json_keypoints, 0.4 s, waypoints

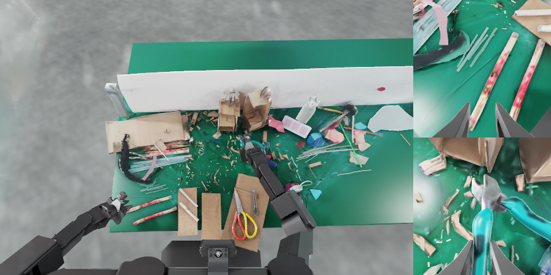R 593 -171 68, 63 20 -75, 30 -95 0, 17. L 300 369 125, 46 -46 -76, -71 -71 0, 25. Camera 60 31 1271, 45 -1 -90, -1 -100 0
{"right": {"points": [516.8, -195.4, 157.6, 587.0, -153.3, 67.9, 598.4, -189.1, 67.9]}, "left": {"points": [245.0, 424.0, 216.6, 284.1, 353.4, 125.0, 316.0, 385.4, 125.1]}}

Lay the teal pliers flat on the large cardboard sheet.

{"right": {"points": [376.9, -184.2, 159.3, 452.8, -157.0, 69.9, 457.1, -176.5, 69.8]}, "left": {"points": [245.1, 424.0, 216.8, 283.9, 353.0, 125.2, 316.5, 385.7, 125.4]}}
